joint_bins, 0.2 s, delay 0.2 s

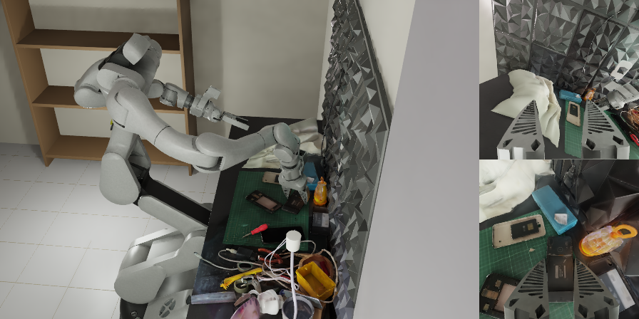R joints 0 -30 -82 -82 44 -59 31, 585 -8 19, 15 34 -93, 92 -40 1, 66. L joints 141 -18 -9 -167 -18 32 -11, 356 252 183, 93 -1 -37, 12 -93 34, 119. Camera 525 -1549 1244, -9 82 -56, 99 11 0

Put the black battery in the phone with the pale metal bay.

129 128 127 128 128 128 129 117 128 128 128 128 128 128 128 253
